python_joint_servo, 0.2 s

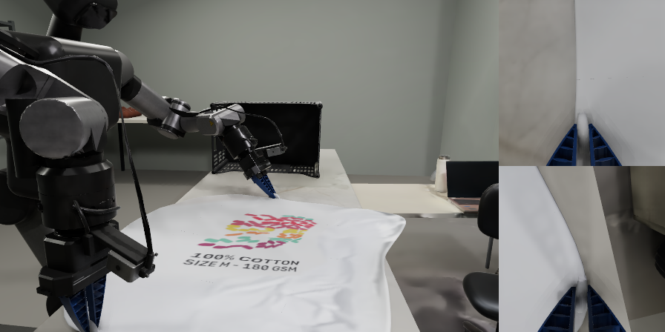R joints -78 -98 99 -99 80 -55 122, 304 -443 16, 0 0 -100, -26 -96 0, 10. L joints -33 51 -29 -104 -139 -62 -116, 503 217 15, 59 -17 -79, -27 -96 0, 10. Camera 590 -854 337, -14 97 -21, 99 15 0
right.servo_j([-1.366, -1.717, 1.728, -1.726, 1.393, -0.962, 2.123])
right.gripper.move(0.010)
left.servo_j([-0.572, 0.895, -0.504, -1.812, -2.419, -1.079, -2.030])
left.gripper.move(0.010)

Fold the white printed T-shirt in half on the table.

right.servo_j([-1.397, -1.802, 1.696, -1.753, 1.326, -1.014, 2.069])
right.gripper.move(0.000)
left.servo_j([-0.588, 0.888, -0.507, -1.796, -2.410, -1.079, -2.016])
left.gripper.move(0.000)
